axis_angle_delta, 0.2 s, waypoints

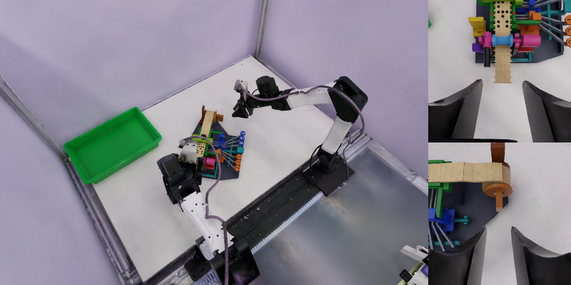R 413 -131 129, 67 59 -45, 65 -76 0, 34. L 262 204 174, 56 -61 -56, -73 -68 1, 59. Camera -167 411 1055, 45 -33 -83, -60 -80 0

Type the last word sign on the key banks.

done
